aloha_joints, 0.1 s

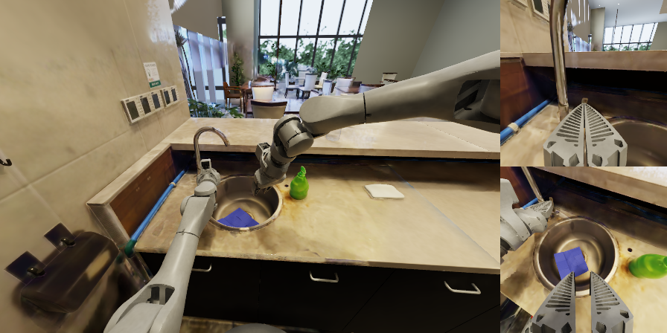R joints 61 -35 -118 -107 144 -29 -45, 576 -15 137, 41 19 -89, 41 -91 0, 35. L joints 35 -3 5 -88 -4 30 19, 794 234 97, 94 18 -29, 19 -98 0, 0. Base. Camera 50 23 591, 84 0 -54, 0 -100 0
[0.611, -0.054, 0.093, -1.543, -0.067, 0.520, 0.327, 0.00, 1.059, -0.616, -2.060, -1.862, 2.516, -0.504, -0.782, 0.29, 0.000, 0.000, 0.000]

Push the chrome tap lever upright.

[0.610, -0.054, 0.093, -1.545, -0.067, 0.518, 0.327, 0.00, 1.059, -0.616, -2.060, -1.862, 2.516, -0.504, -0.783, 0.30, 0.000, 0.000, 0.000]
